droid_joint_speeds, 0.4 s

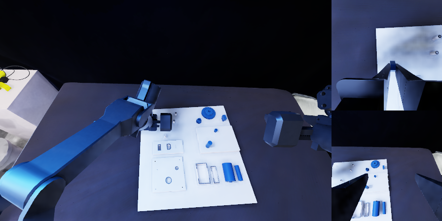R joints -1 70 73 -45 -1 0, 350 -253 269, 74 0 -67, -1 -100 -1, 86. L joints -22 116 86 -38 -9 -19, 444 101 61, 41 0 -91, -1 -100 0, 6. Camera 186 22 548, 55 2 -84, 1 -100 -1

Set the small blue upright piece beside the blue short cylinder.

[0.00, 0.00, 0.00, 0.00, 0.00, 0.00, 0.00, 0.87, -0.09, -0.35, 0.31, 0.28, 0.64, 1.00]
